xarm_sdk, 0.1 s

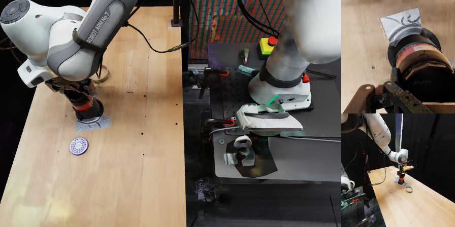R 668 107 100, -1 -1 -100, -100 4 1, 71. Camera 323 466 747, 4 -44 -90, -100 -7 -1
arm.set_servo_cartesian([668.5, 107.2, 100.5, 179.6, -0.4, -92.3])
arm.set_gripper_position(692)

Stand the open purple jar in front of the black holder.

arm.set_servo_cartesian([668.0, 108.9, 117.9, 179.9, -0.1, -92.1])
arm.set_gripper_position(301)
